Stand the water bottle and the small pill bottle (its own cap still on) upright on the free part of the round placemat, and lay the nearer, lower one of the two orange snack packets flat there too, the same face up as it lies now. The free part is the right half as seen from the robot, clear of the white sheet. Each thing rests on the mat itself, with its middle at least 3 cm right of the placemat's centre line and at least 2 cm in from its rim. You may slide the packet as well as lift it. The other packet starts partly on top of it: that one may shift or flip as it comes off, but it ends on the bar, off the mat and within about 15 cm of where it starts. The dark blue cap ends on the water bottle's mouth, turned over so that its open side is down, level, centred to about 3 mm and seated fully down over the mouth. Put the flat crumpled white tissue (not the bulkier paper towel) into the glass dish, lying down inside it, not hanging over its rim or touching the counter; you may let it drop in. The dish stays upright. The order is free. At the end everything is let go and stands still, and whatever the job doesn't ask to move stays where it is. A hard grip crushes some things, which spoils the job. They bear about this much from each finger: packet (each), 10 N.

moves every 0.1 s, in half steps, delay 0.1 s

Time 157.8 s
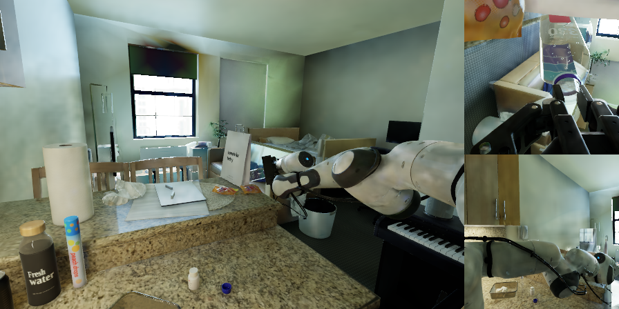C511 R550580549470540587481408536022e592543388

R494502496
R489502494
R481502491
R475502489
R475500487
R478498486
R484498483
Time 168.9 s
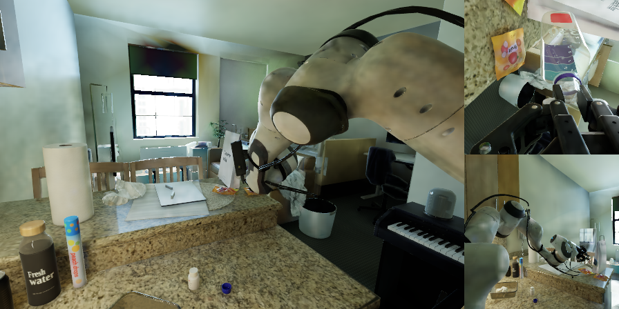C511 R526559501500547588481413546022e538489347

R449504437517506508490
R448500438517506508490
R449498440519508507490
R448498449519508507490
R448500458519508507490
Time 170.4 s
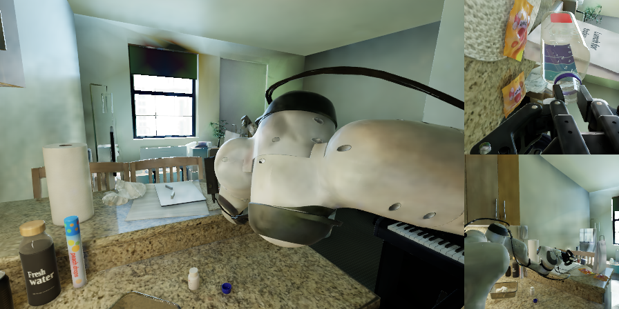C511 R503567491500532595486406532022e522518330

R497488521502504505490
R497488521502504505490
R498488519502504505490
R500488515502504505490
R502486510502504505490
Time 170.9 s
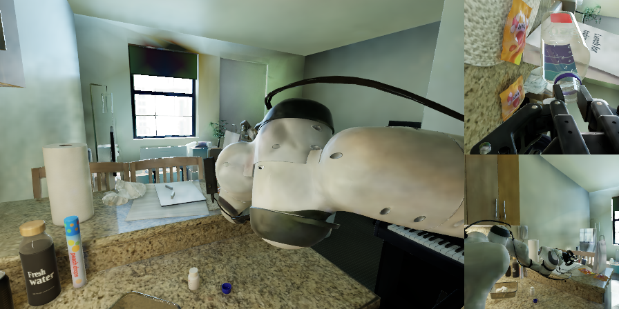C511 R502568494500532595486406531022e523520333

R503484507502504505490
R502482505502504505490
R502482505502504505490
R503484503
R503490501
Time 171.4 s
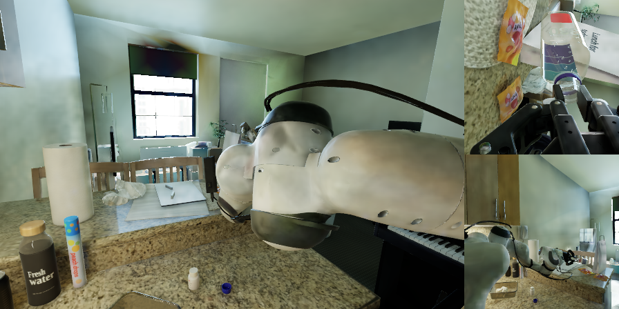C511 R502567496500531595488406531022e523521334

R502496499
hold
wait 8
R496508520
R489516538
R480522557
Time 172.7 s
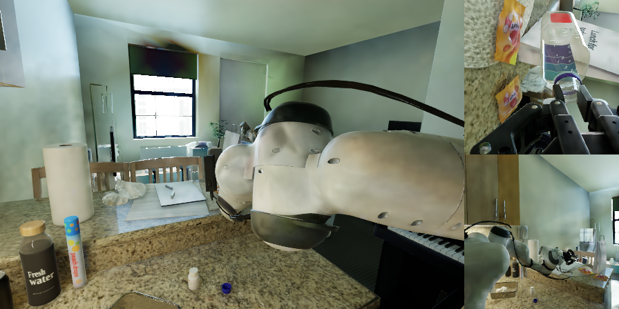C511 R502567496501531595489406531022e523522334

R474528573
R473530580
R472532583
R473532576
R472532570
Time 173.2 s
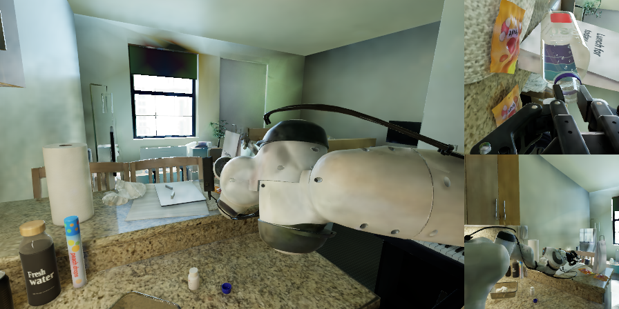C511 R499571506503531595489406531022e527529343

R474530563
R474528558
R478526552
R479524549
R482522548
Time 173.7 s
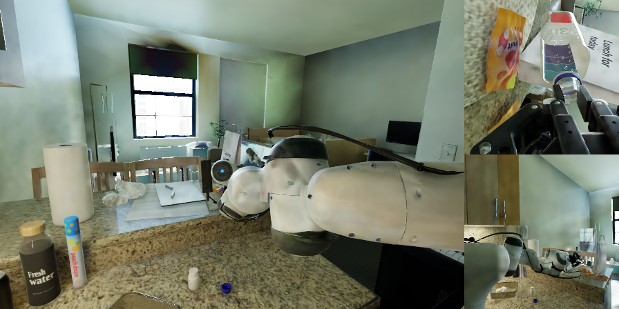C511 R497576515503531595489405531022e533537352

R483522545
R486516537
R487514534
R488512532
R489510529502496499490
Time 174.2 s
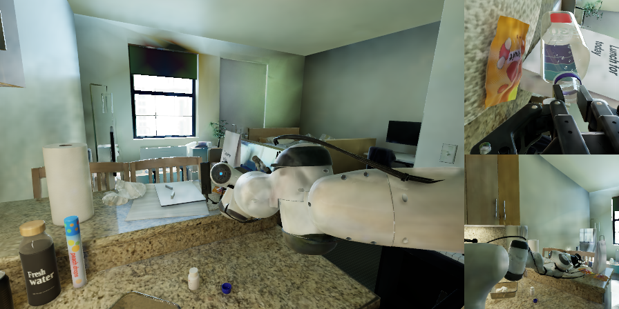C511 R495579521502531595489405531022e539541359

R492506526
R494506525
R494506525
R493506527
R494502525
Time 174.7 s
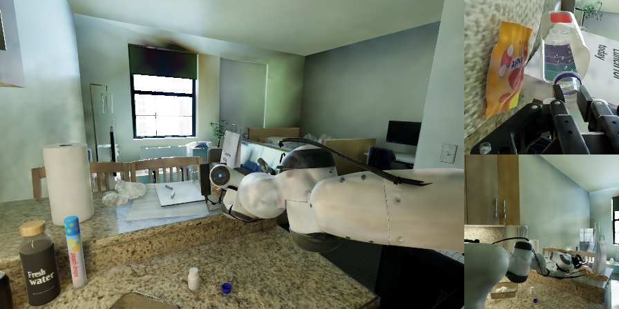C511 R494582524502530595489405530022e544543364

R496498520
R496496515
R496496511
R497496508
R500494509
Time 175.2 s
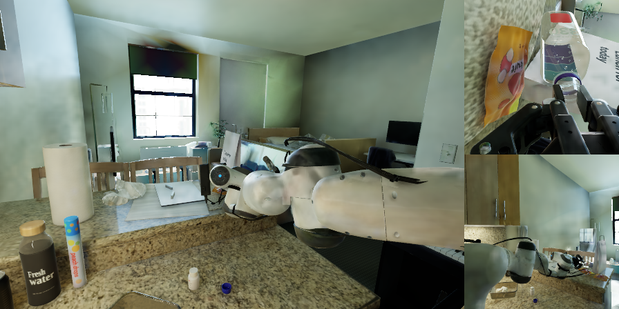C511 R494582525501531595489405530022e547543367

R501494508
R501494508
R500496504
hold
hold
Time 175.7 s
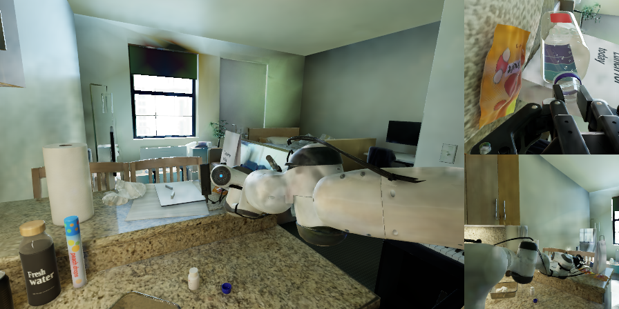C511 R494582527501530595488405530022e549543369

hold
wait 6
R506498504
R510500508501500502490
R515502513
R517504519501498502490
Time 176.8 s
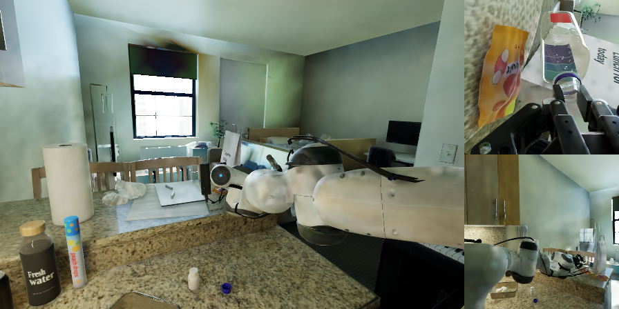C511 R494582527501530595489405530022e550542370

R516504521
R512506521500494500490
R505504515
R503504512
R501506508
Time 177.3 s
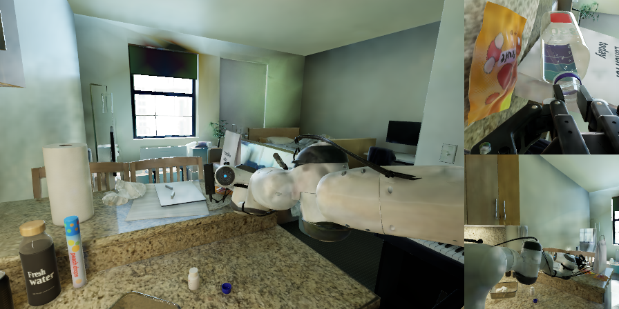C511 R498582530501529596488405528022e554542373

R502506505
R504506505
R506506504
R506506504
R503506503
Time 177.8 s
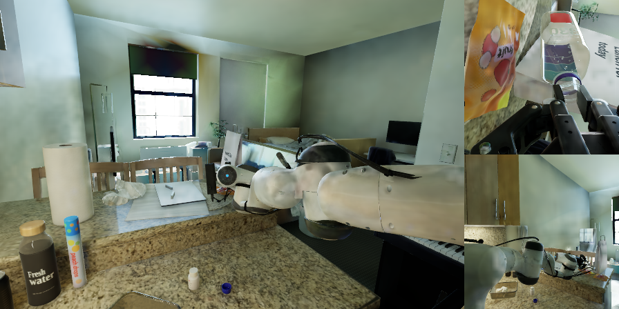C511 R499582531501529596488405528022e556542374

R501506502
R498506501
R498506501
R498506501
R496506502
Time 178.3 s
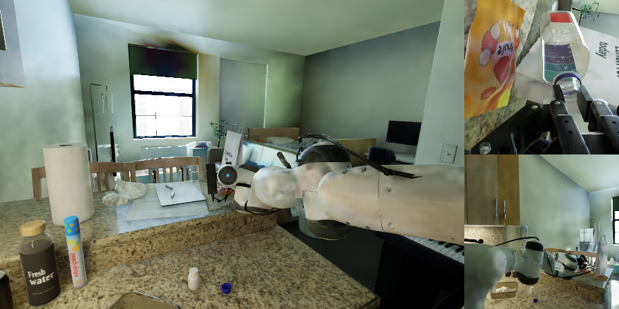C511 R500582532501529596488405529022e556542374

R496504502
hold
hold
hold
hold
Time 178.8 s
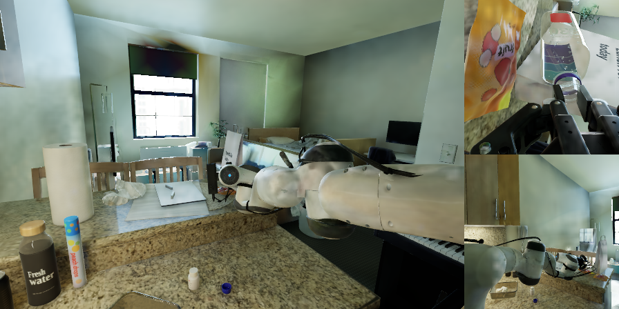C511 R500582532499529596489405529022e558542375

hold
hold
hold
hold
hold
hold
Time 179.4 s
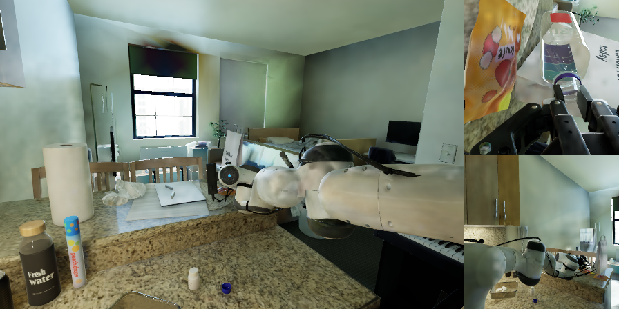C511 R499582532499529596488405529022e558542375

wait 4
R508502499
R513500499
R517500499
R519496498
R518494496
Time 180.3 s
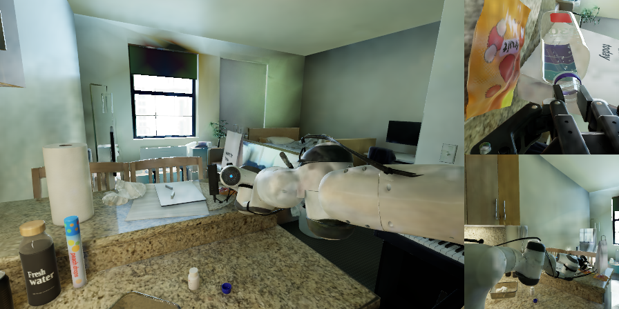C511 R501584532498529596487405529022e557543375

R518492496
R518488496
R521486497499504503490
R516486497e476502480
R510486498e479502483
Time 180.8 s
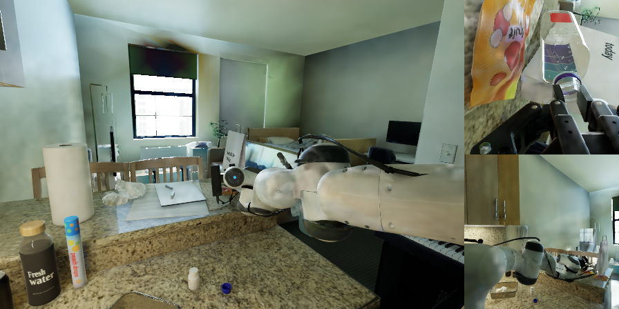C511 R504584532499530595487405529022e555543373

R502488495
R502492495
R503492497
R503492497
R503492497
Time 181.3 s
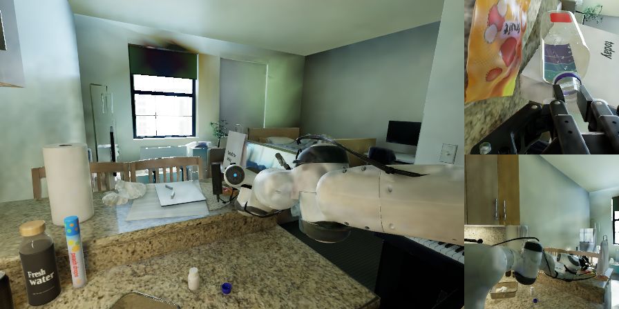C511 R505583532499531595488405530022e553543372

R501494497
R502496499
hold
hold
hold
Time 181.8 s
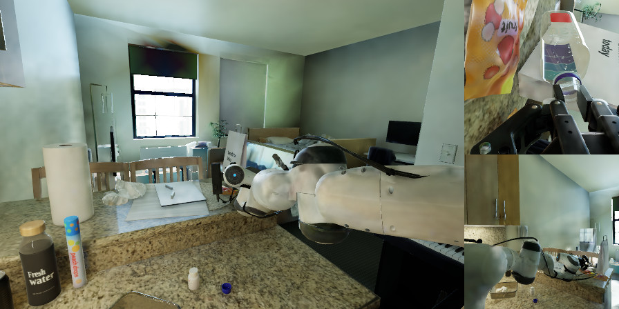C511 R505583532500530595488405530022e552543371

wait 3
R496502502
R497502503
R495502504501498502490
R496504506
R494504507
R495504509503498503490
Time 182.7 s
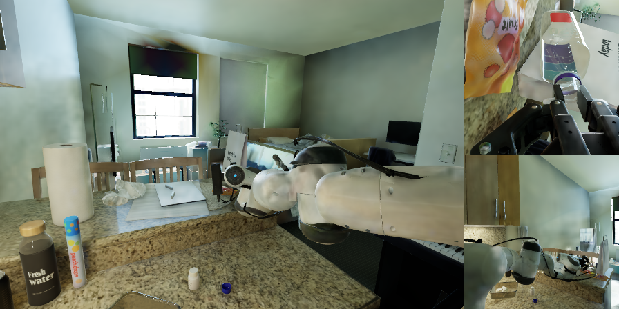C511 R505583532500530596488405529022e552543371

R495504509
R495504509
R495504509
R495504509502498504490
R496502506
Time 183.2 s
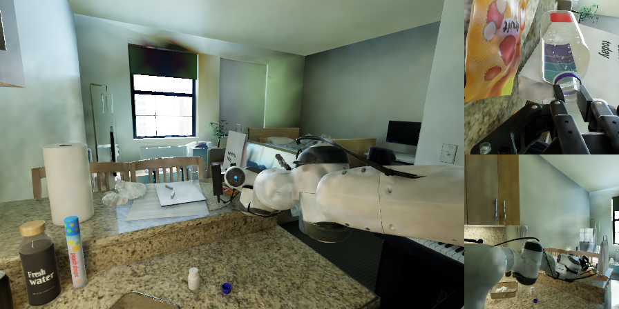C511 R505583533499528596488405528022e554543373

R498502505
R499500503
hold
R501500502
hold
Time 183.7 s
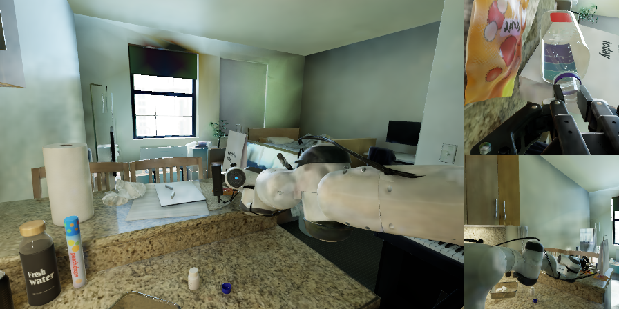C511 R505584533498528596488405528022e555543374

R503498501
R504498500
R504500500
R506500499
R508500499
R508500499
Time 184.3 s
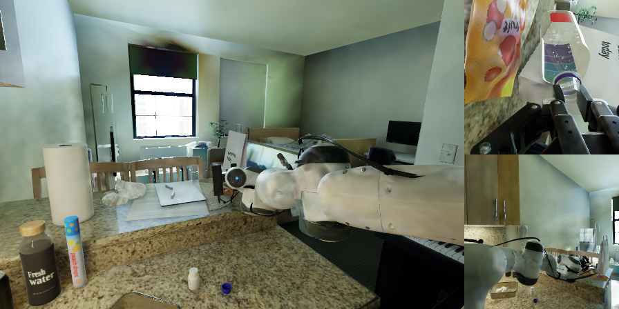C511 R505584533498528596488405527022e555543374

R510502498
R509502496
R509502496
R506502495
R506504495
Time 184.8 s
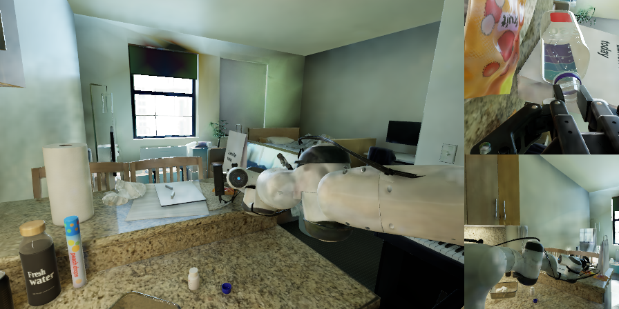C511 R506583533497527596488404527022e555543374

R506504495
R508504494
R508502494
R509498496
R507498497
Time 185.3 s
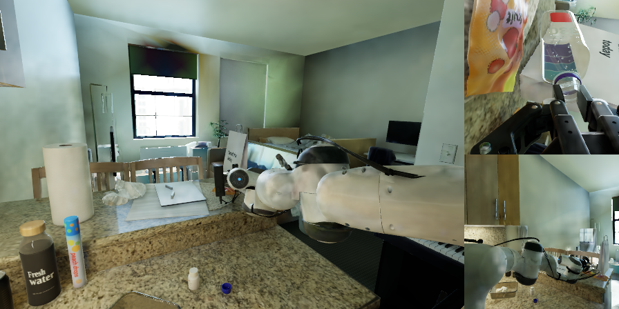C511 R507584533497527596488404527022e554543373

R507496497
R507496497
R507496497e489502490
R507496497e490502492
R505496496
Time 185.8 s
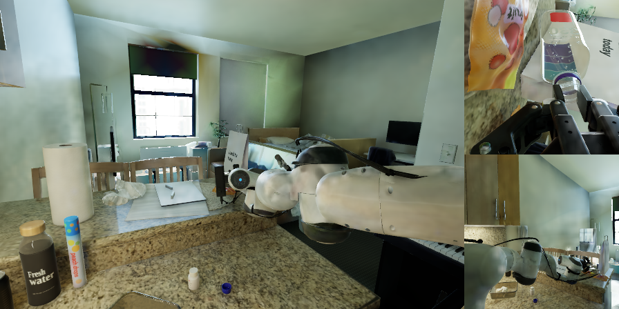C511 R508584533497527596489404527022e553543372

R506500495
R505502496
R505502498
R505502498
R504502498
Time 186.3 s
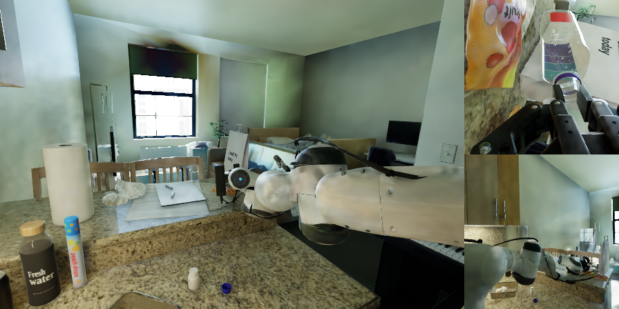C511 R508584532498527596490404527022e552543371

R503502497
hold
hold
hold
hold
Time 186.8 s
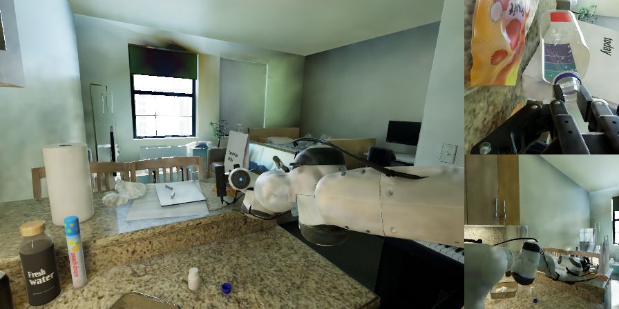C511 R509584532498528596489404527022e552543371

R501496502
R501496502
R499496503
R499496503
R498496501
R498496501
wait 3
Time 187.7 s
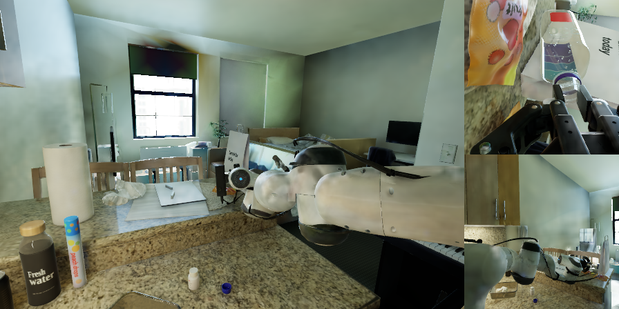C511 R509584532498528596489404527022e551543371

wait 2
R502500499
R503498497
R506498493
R507496490499500498490
R506496489
R505494487
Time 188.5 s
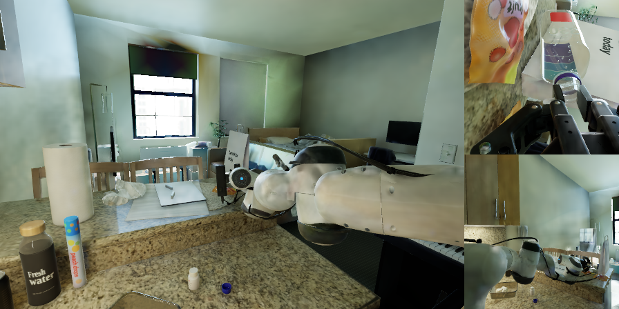C511 R509584531498528596489405528022e551543370

R505494487497500499490
R507494486
R510494489e482494484
R512492492e485498487
R513494494
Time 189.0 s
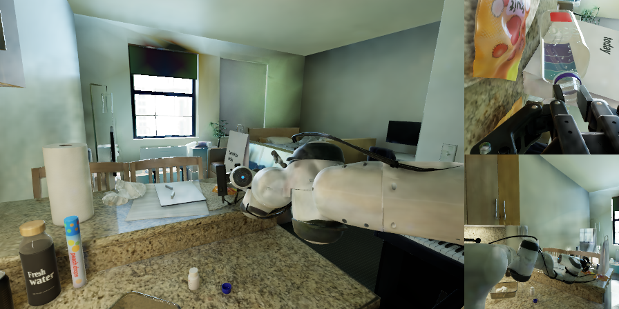C511 R510583530497530595489405529022e548541369

R513496494
R514496496
R516494497499502498490
R516492497
R514492496
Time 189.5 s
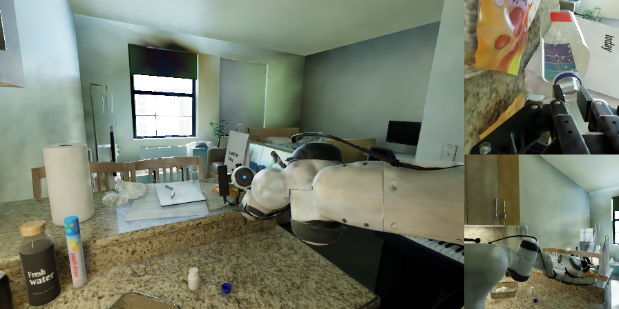C511 R511584529497530595488405530022e547541368

R514492496
R514492496
R515492495
R515492495
R515492495499502498490
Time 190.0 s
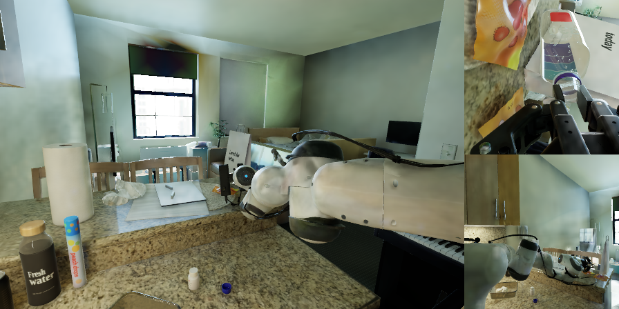C511 R513583529497531595488405530022e547540368

R515492495
R515492495
R516492497
R516492497
R516494497497500499490
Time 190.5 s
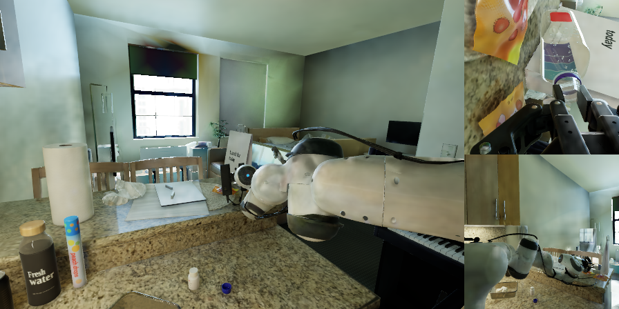C511 R515583529498531595488406531022e546538367

R514494496
R512492497
R511490499
R509492500
R509494500
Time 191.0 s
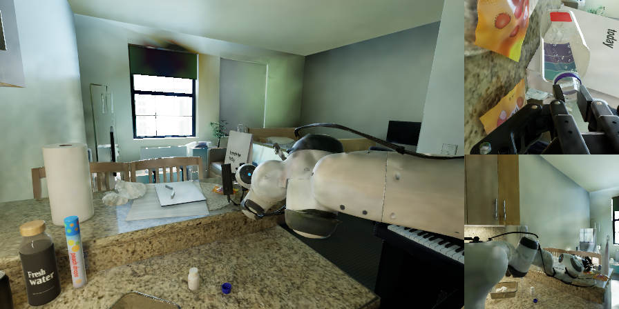C511 R515583528497532595488406532022e545537367

R509494500
R509494500
R507496501
R503498501
hold
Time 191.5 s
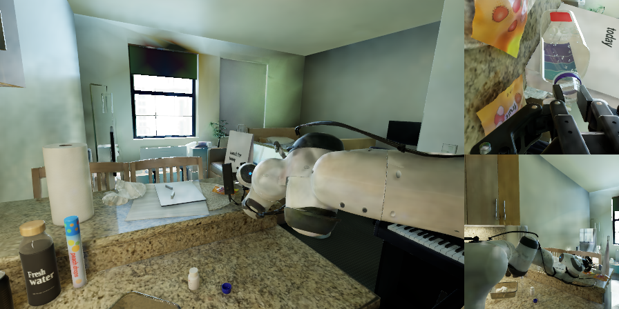C511 R517582529498532595487406532022e545536367

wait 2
R489492494
R479484488
R472478482
R469474479
R473470475
R479470472
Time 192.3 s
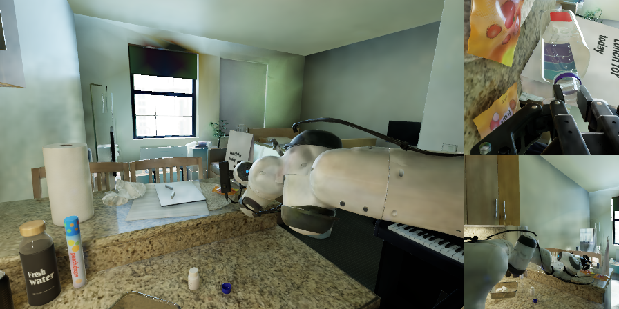C511 R512579526496532595487406531022e542533365

R495468465
R509468456
R521468449
R529466443
R534466440
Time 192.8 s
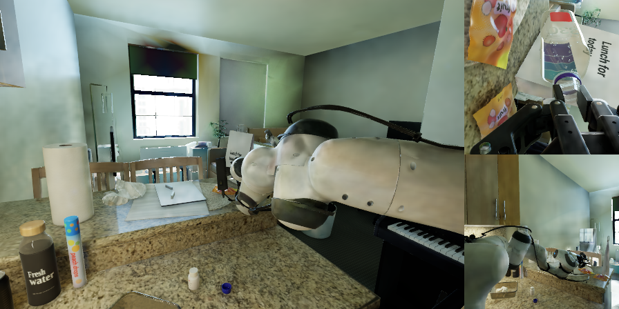C511 R510574520496531595488406531022e536527359

R536464440
R538462439
R541458440
R545456440496506495490
R547452439493506494490
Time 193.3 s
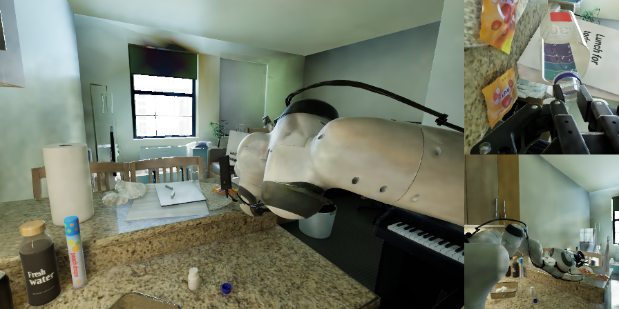C511 R514569509497532595488406531022e531518350

R550448440490508493490
R552444441489508494490
R560442444487508495490
R566440448484510494490
R580444464484508494490
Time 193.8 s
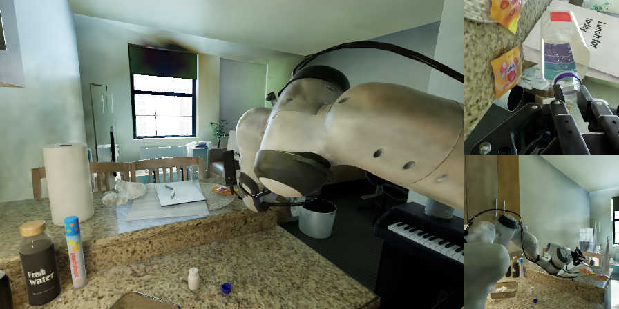C511 R520563499501537593486408536022e529504342

R590446476484508494490
R598454504487506495490
R602460526488504497490
R600466547490502498490
R599466558493498499490
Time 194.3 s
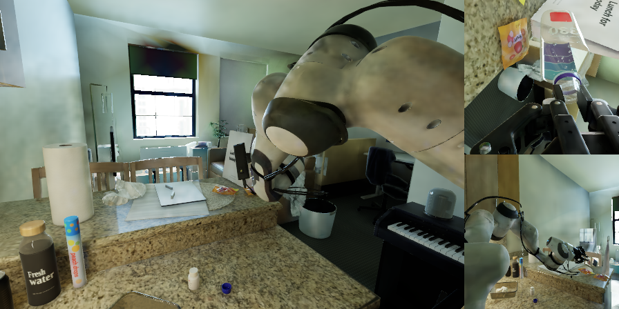C511 R533559495504545589484412545022e535490342

R596464566
R591462570497496499490
R589462574499496498490
R587462575499496498490
R584466578499496498490
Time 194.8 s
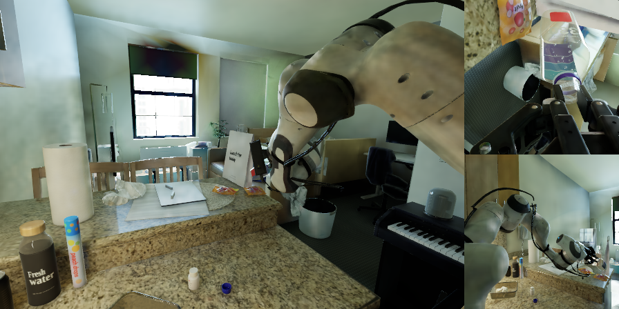C511 R548559503502549587482415549022e548482354

R580472580501496497490
R575480582501494497490
R569490585503494497490
R561500586505492498490
R557506586505492498490
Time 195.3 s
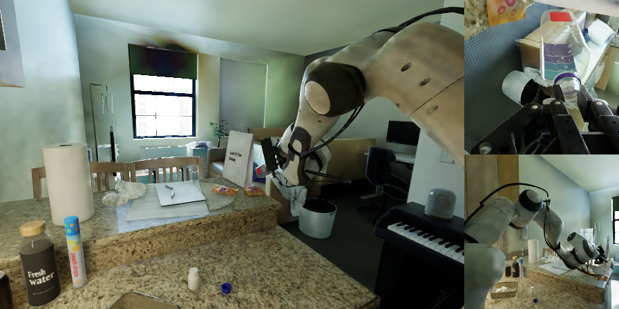C511 R557558513497551586479416550022e562480365

R551514587505492498490
R550522590507492497490
R550530591507494497490
R550534590507494497490
R547532575507496497490
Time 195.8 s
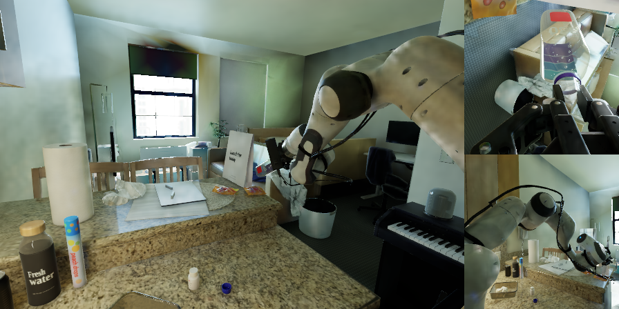C511 R560560523490550586477415547022e574484375

R547530569505498498490
R544528563505498496490
R544526557505498496490
R546526554505500496490
R548526548502504495490
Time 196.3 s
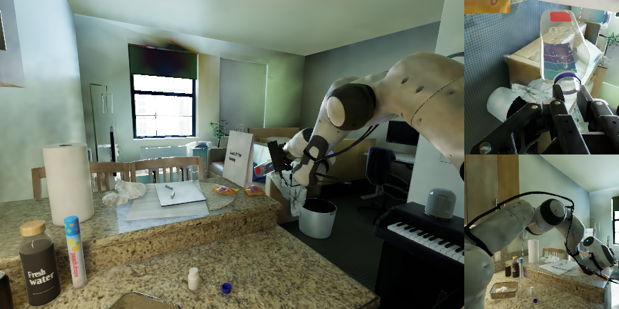C511 R561562530484548586475414544022e581491381

R549528544502504495490
R546530543502504495490
R548532542500504496490
R550534543499504494490
R552532538499504494490
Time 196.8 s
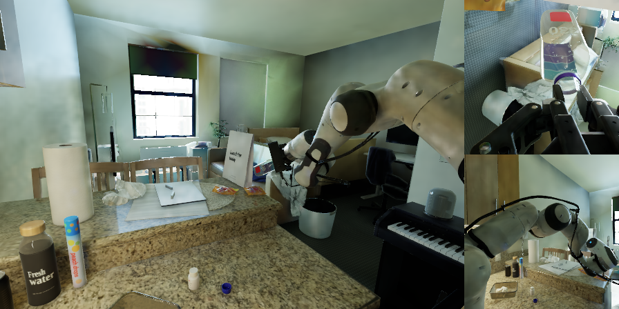C511 R561563534482547586474413542022e585495383

R552528533499506494490
R550528528499508494490
R547528525499508494490
R546530523499508494490
R545530521499508494490
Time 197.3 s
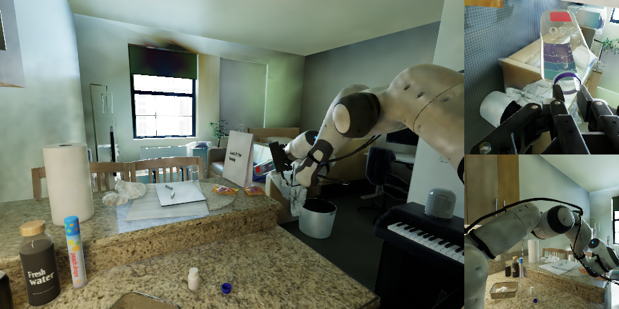C511 R562563536482547586474413542022e588497385

R540524519500506496490
R529514515
R516504510
R505496506
R496494502
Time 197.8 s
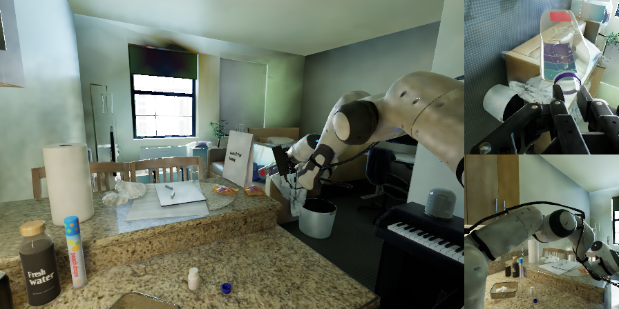C511 R568567538485547587473414542022e589500386

R496496500
R497498497
R498502495
R498502495
R498502496
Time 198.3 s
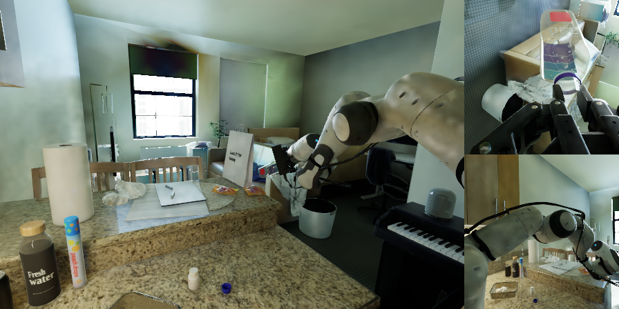C511 R567567539485547587473413542022e589501386

R500502496
R500502496
R502502495
R502502495
R502502495
R500500496
hold
R499496498
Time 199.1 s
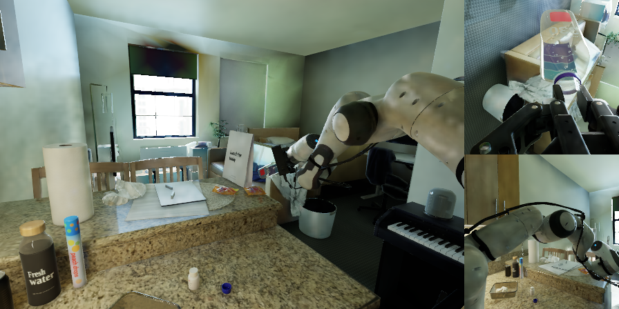C511 R567567539485547587473414542022e588501386

R501496497
R501496497
R490502507
R478510514
R467516524
R460522533
R457524541
R460526547
